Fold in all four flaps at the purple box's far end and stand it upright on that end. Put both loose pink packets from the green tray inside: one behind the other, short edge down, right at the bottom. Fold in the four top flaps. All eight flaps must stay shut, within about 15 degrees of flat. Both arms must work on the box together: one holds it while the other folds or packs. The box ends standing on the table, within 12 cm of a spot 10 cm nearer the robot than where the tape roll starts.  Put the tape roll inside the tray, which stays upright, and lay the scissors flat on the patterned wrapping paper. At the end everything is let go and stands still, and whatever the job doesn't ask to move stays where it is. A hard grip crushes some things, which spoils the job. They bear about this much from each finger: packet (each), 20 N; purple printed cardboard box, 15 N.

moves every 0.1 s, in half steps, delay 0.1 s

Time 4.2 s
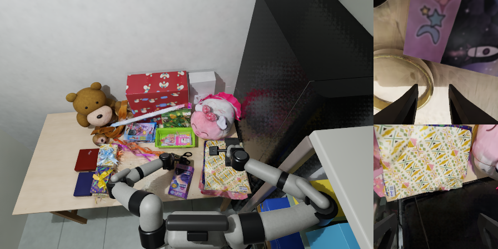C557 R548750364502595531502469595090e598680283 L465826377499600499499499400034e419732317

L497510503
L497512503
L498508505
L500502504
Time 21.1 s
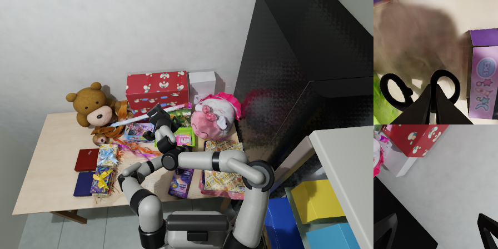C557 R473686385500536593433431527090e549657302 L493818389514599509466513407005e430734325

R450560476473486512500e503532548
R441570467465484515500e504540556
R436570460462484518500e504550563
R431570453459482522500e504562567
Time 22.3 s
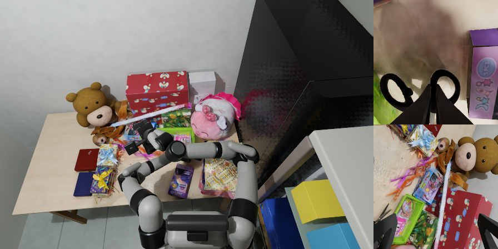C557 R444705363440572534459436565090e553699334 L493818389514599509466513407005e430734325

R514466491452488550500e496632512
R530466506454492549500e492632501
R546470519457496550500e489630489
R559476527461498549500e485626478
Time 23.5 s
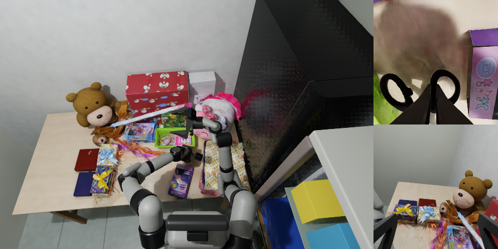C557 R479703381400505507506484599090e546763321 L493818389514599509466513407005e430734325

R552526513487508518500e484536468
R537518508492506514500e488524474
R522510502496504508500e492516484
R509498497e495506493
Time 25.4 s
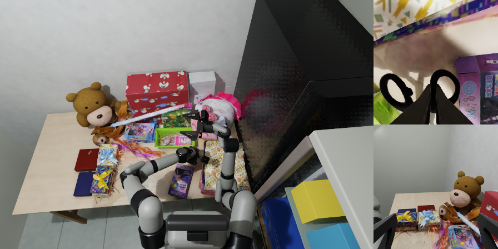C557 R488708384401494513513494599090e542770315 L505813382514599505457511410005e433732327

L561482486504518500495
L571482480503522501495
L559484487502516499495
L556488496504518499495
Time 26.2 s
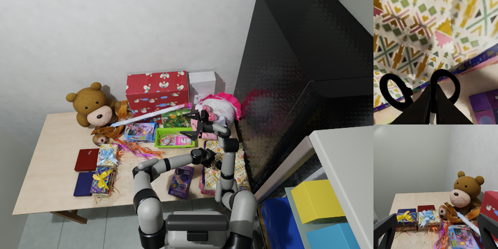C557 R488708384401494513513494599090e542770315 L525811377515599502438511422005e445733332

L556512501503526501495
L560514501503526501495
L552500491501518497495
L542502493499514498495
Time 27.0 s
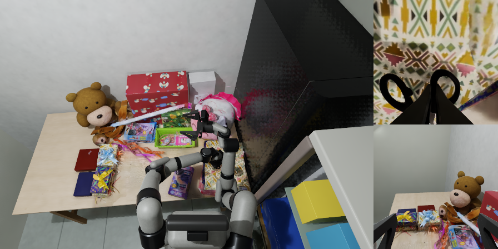C557 R488708384401494513513494599090e542770315 L542814376515599499421512440005e459735334

L522500501500508500495
L517500500499506498495
L515500501502506499495
L516502498502506499495
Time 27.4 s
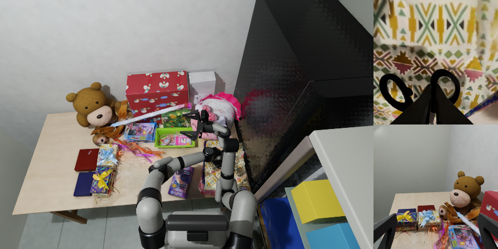C557 R488708384401494513513494599090e542770315 L545815376515599498418512444005e462735334

L516502498502506499495
L516502498500506500495
L511500500
L506498500
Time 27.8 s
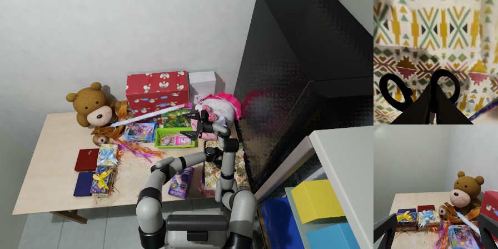C557 R488708384401494513513494599090e542770315 L547815376515599498417511446005e464735334

L504498500
L504498500
L504498500
hold
hold
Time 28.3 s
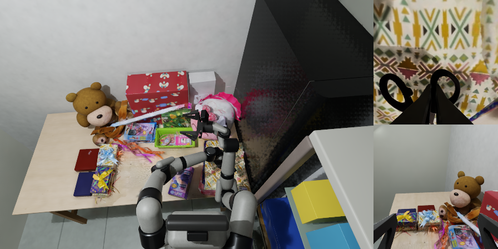C557 R488708384401494513513494599090e542770315 L548815376515599498416512447005e465736334

hold
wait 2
L500518500
L500530500
L501534497
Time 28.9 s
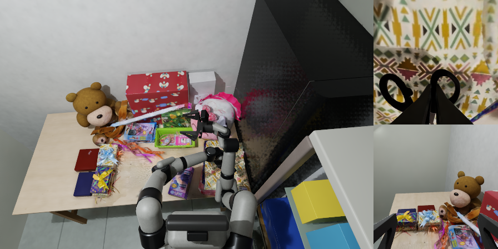C557 R488708384401494513513494599090e542770315 L547817376514599498416511447005e466736334

L506524498
L508516499
L506510500
L503510501
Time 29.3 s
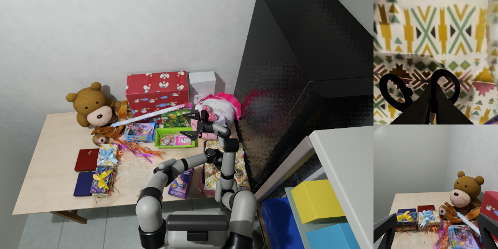C557 R488708384401494513513494599090e542770315 L547822375514599497416510447005e467738333

L503510501
L504510500
L504510500
L506510500
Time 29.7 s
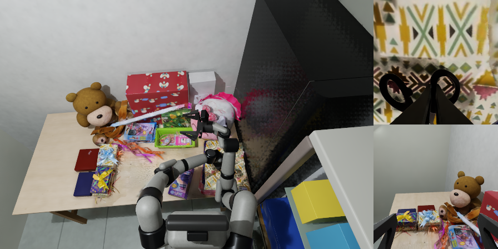C557 R488708384401494513513494599090e542770315 L547824375514599497416510447005e468739333

L504510500
L504506500501500497514
L504500500503500497512
L505498502503500497510
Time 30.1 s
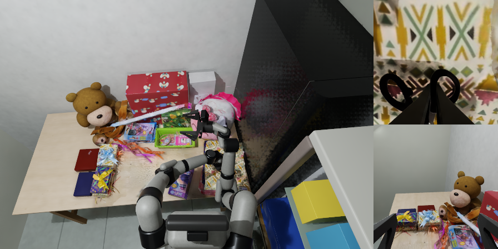C557 R488708384401494513513494599090e542770315 L547826375514599497416510447011e469740333

L503498503
hold
hold
hold
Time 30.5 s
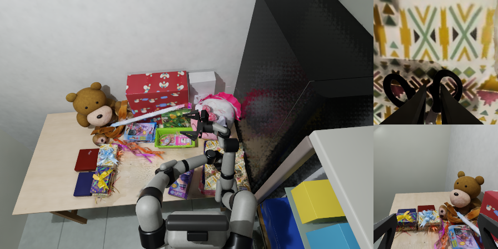C557 R488708384401494513513494599090e542770315 L548825376515599498416512447015e469740333

hold
hold
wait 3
L498476501
L497454499
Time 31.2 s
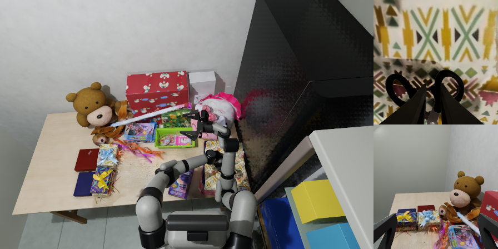C557 R488708384401494513513494599090e542770315 L548825376516599498416512447015e469740333

L469452492507496495540
L437466485512490491540
L415482483514488491540
L435496497507490497535
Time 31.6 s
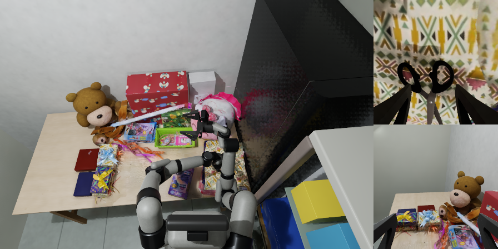C557 R488708384401494513513494599090e542770315 L544815372523597506418522447055e456736333

L442492498509490495523
L443482485513490489509
L427482476515490488500
L435498492509490497500
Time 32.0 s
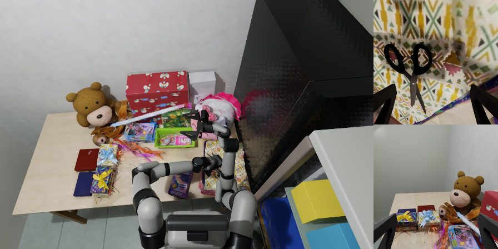C557 R488708384401494513513494599090e542770315 L534812369529594515424533444083e442734330

L438494495511488496500
L438482489515488490500
L428480480517490487500
L438496493511492496500
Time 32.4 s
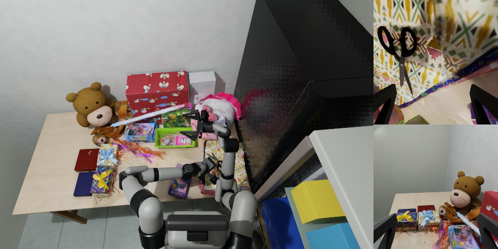C557 R488708384401494513513494599090e542770315 L523809366535590526431543442083e429730324

L438494495511490496500
L441482486515490490500
L429482475517488487500
L439496491509490495500
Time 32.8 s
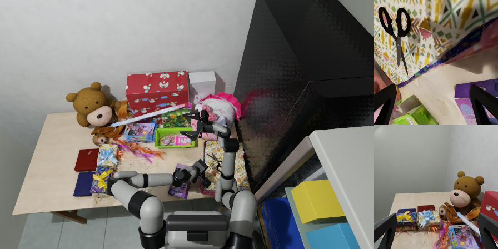C557 R488708384401494513513494599090e542770315 L512805363539584537438554444083e419726317

L441496490509490495500
L441488479513490489500
L426488472515488488500
L438500483509490495500
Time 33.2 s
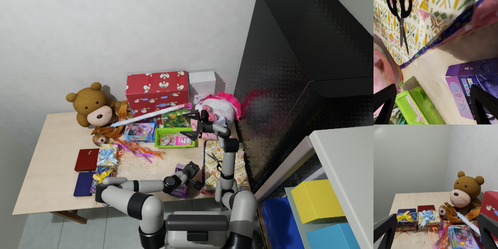C557 R488708384401494513513494599090e542770315 L503802361542578546444563445083e412722310

L445500478509488495500
L452494462511488489500
L438500448511486489500
L448506470507488495500
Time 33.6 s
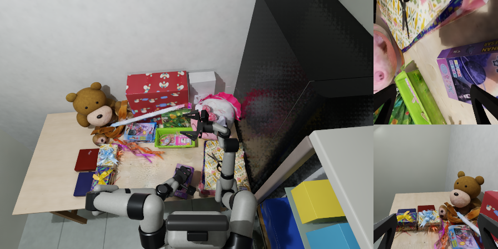C557 R488708384401494513513494599090e542770315 L493800356544570556453571448083e406718301

L461508463505488496500
L472506447508486493500
L466514425505484492500
L471516451500488496500
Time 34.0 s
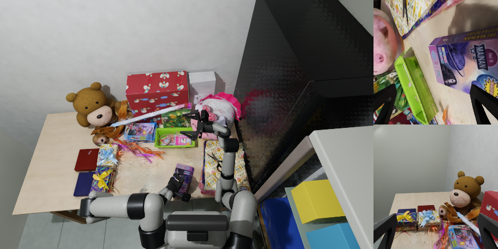C557 R488708384401494513513494599090e542770315 L483801346541563566463578449083e402717293

L479512455500490496500
L482512445504488494500
L478520429502486495500
L482518447501490497500
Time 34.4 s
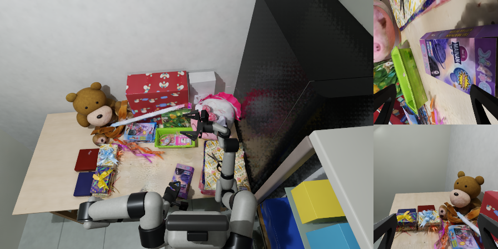C557 R488708384401494513513494599090e542770315 L479802338538559571470580449083e401719289

L490526474512494493500
L493536486519496489500
L492548473514496491500
L495548459505498492500e492568422
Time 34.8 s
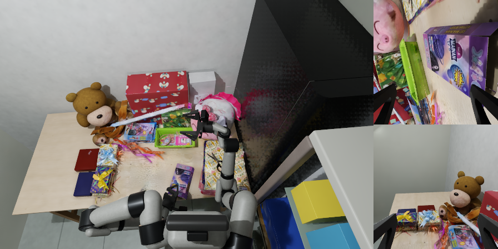C557 R488708384401494513513494599090e542770315 L477805335537548579477588458083e400728284

L502542465504500492500
L503538469502500493500
L506528476500502494500
L506522481500502496500
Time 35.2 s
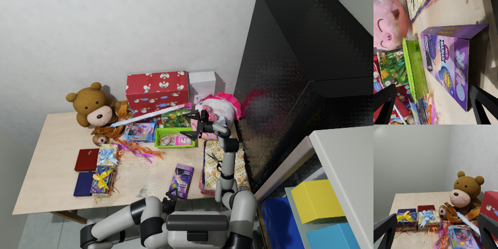C557 R488708384401494513513494599090e542770315 L476811333539539584482592466083e399740270

L503518486500502496500
L503516490503500497500
L505518485502500495500
L505516485
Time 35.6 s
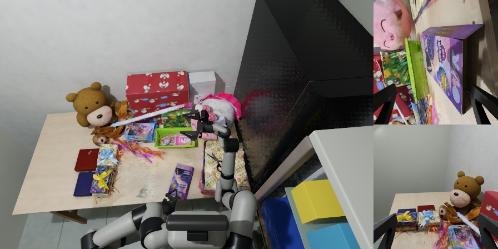C557 R488708384401494513513494599090e542770315 L476813332540535585483594470083e400744264

L504510488
L505506492
L503504497
L503504497
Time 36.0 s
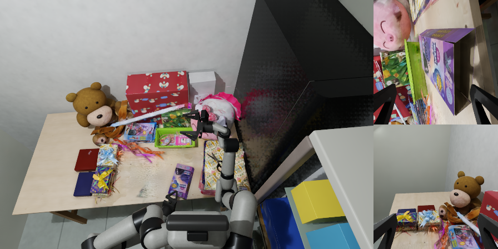C557 R488708384401494513513494599090e542770315 L476815331541534585484594470083e400746261

L503504497
L501504497
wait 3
L500504506
L502506512
L505508526
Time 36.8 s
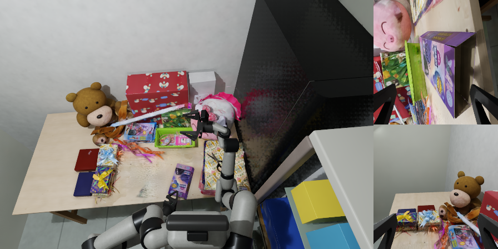C557 R488708384401494513513494599090e542770315 L477815331541534585485594469083e401747260

L507510536
L508504544
L510502543e511520511
L504500528e507510512
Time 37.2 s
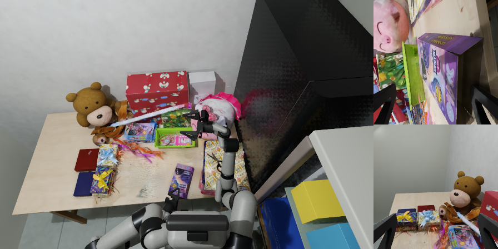C557 R488708384401494513513494599090e542770315 L479817336541535584486594468083e403751259

L503498526
L506500528
L506500528
L501498521
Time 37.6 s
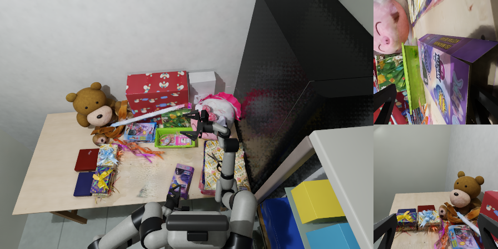C557 R488708384401494513513494599090e542770315 L481817340541535584486594468083e405754260

L500498517
L500500517
L500500517
L500500517
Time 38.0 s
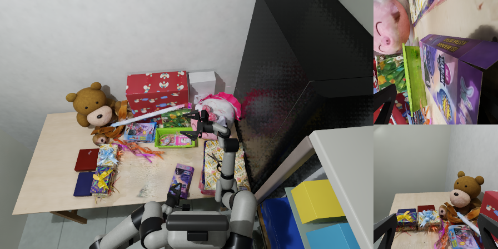C557 R488708384401494513513494599090e542770315 L482817343541534584486594468083e406755260

L502500516
L502498516
L499500513
L497500510
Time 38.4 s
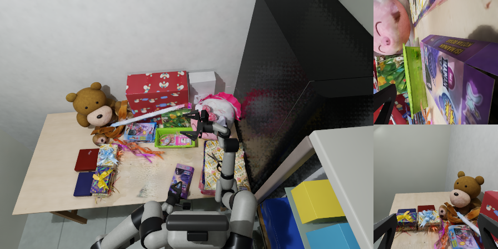C557 R488708384401494513513494599090e542770315 L483817345541534584486594469083e407756260

L496500508
L498500505
L498500505
L498500505
L498500505
hold
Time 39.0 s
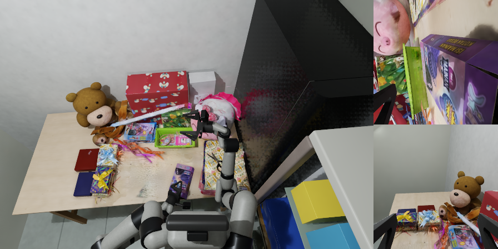C557 R488708384401494513513494599090e542770315 L483817346541534584485594469083e407757261

hold
hold
hold
L500496500500500500460
L501490502499500498460
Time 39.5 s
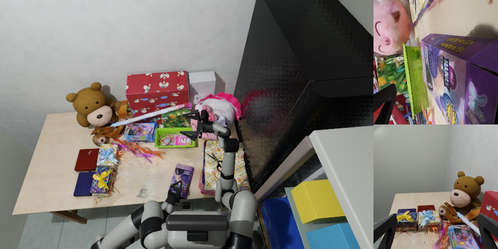C557 R488708384401494513513494599090e542770315 L482817346541534584485594469076e407756261

L499482503499500496460
L498474505500498494464
L497476503498498494480
L497476503498498494493
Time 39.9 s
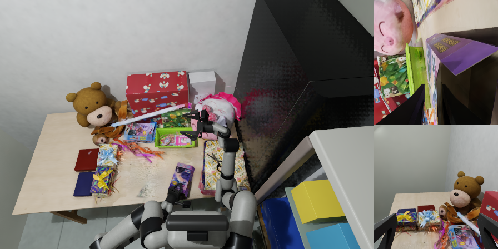C557 R488708384401494513513494599090e542770315 L483814346542534584487594469015e405755262

L498474505498498494500
L496474506
L497484503
L496494501
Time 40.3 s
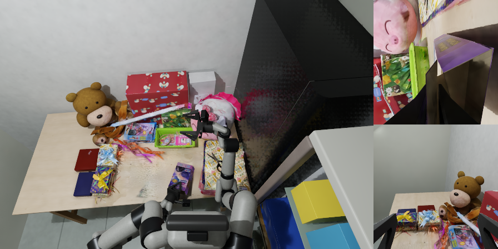C557 R488708384401494513513494599090e542770315 L483810347543534584490594468011e404753263

L497500499499498498494
L497500499499498498494
hold
hold
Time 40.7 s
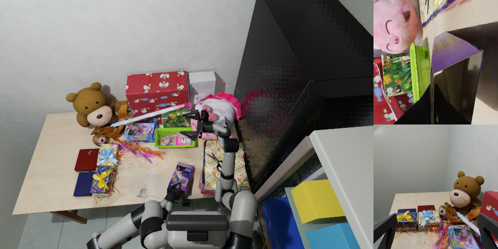C557 R488708384401494513513494599090e542770315 L483809347543533584490594468002e403752263

hold
hold
hold
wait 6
R500500500500500500460 L497476499495502498500
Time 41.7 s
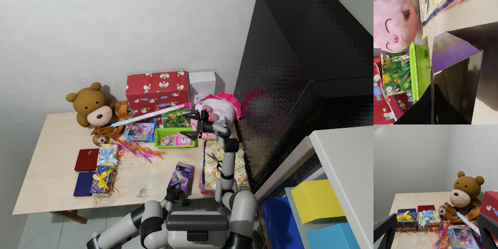C557 R488708384401494513513494599090e542770315 L482810347542533584490594467002e403750265

R500500500500500500460 L496454500492504495500
R500500500500500500460 L486438507484510491500
R500500500500500500460 L468432523479514491500
R500500500500500500462e517498500 L465436537492512496500
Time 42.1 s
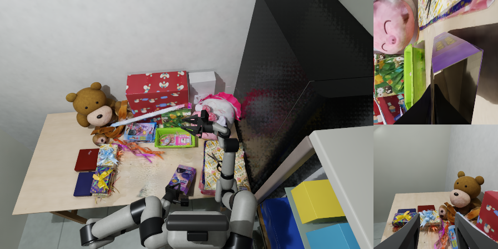C557 R488708384401494513513494599030e543770315 L481803345548541578496589455002e398737274

R500500500500500500479e520498501 L462452531489512493500
R503504503 L461472517473514484500
R502502506 L444466527472516487500
R501500502 L440466533472516489500
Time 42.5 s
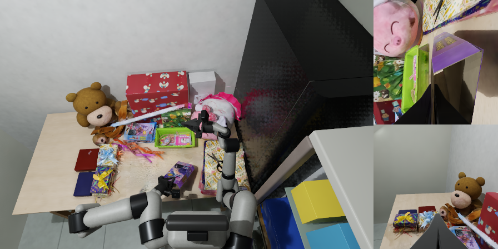C557 R488708383401494512513494599000e544770315 L474792351559545567501583444002e396715282

L444472527470516488500
L446470527470516488500
R502522493 L448470526470516488500
R503544484497502499500e522526466 L450470525469516486500
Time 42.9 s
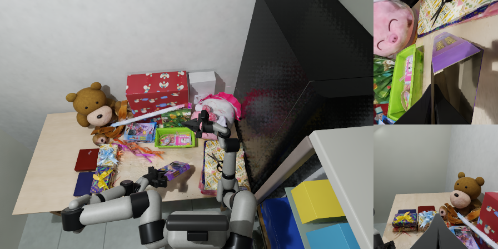C557 R489708383401494513513493599000e545771314 L464786356571550550502569427002e397702283

R504566475495502498500e525538448 L461480521474514488500
R503574469495502498500 L472486517479512491500
R503572467 L485488510481512488500
R500550477497500499500 L492490507488508492500
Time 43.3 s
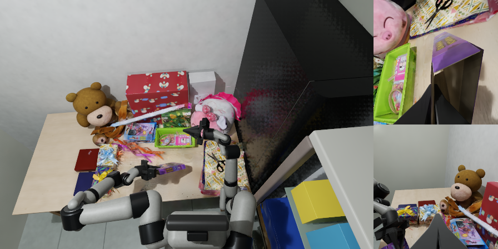C557 R490718380401495515515495599000e548776307 L456782360577553536500555417002e397701284

R500548477497500497500 L488494509487506494500
R500554472499502496500 L492492507481510490500
R503570469 L484490514481512488500
R501554480e520516452 L490494508489508493500
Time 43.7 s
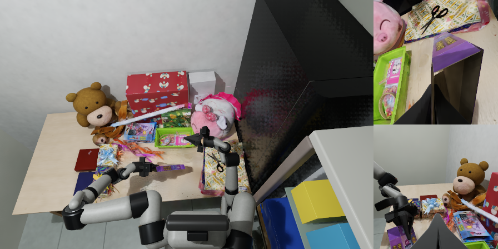C557 R491730375401497516516496599000e550781296 L453780362583550524499544410002e396705285

R501548478496502500500e524512455 L496496506489508493500
R501554474 L495494508483510489500
R501574470497500497500 L488494513482510487500
R498554477 L494496507488508492500e506516517
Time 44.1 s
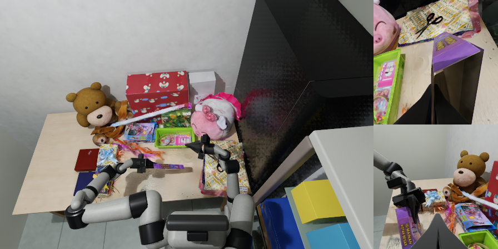C557 R492742372402498518518497598000e553785286 L451779364587547514497533406002e396710287

R497550482 L498496505488510492500e509514518
R499558479498500501500 L496488512486512490500
R500578477e518504444 L496480523487512488500
R497562482493500498500e520500463 L497494510489508493500
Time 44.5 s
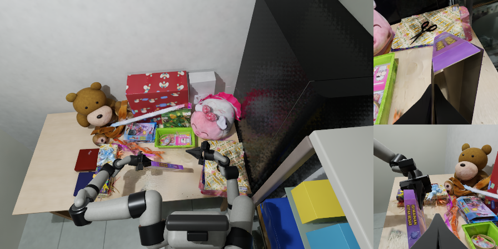C557 R492750369402498519519497598000e554786278 L450779365590542505494525403002e397714289

R497554486 L498502505487508494500
R497558486 L494498507482510492500
R498576484 L492498512481510488500
R496560484 L497496510488508492500
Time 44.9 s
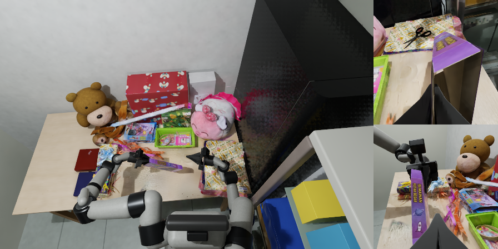C557 R493764366402499520520498598000e556786270 L448778368593536495489513401002e398719293

R496552484 L498498507488508492500
R496560484e509498479 L495496508484510491500
R496574484e509498478 L492494512481510490500
R496558484 L498494507488510492500
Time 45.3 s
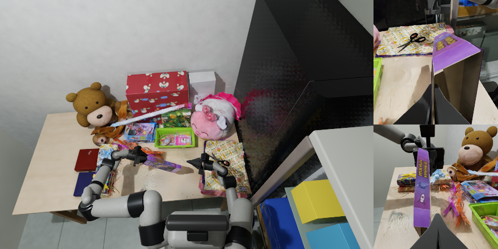C557 R493776364402500519519498598000e557787265 L446777369595530487485503401002e400724296

R496538489 L501496504496506495500
R496534489
R497538491
R494530489
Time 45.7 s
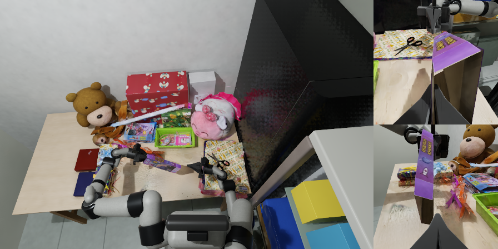C557 R493785363402500520520499598000e557786263 L447777370595526483483500402002e401727298

R494524489
R495518491
R495516491
R495514491
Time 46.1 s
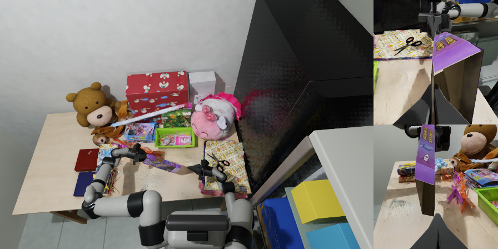C557 R493790362402500520520499598000e557786262 L446777370595526483482500402002e401727298

R495512491
R495514491
R495512493
R495510493e506498500
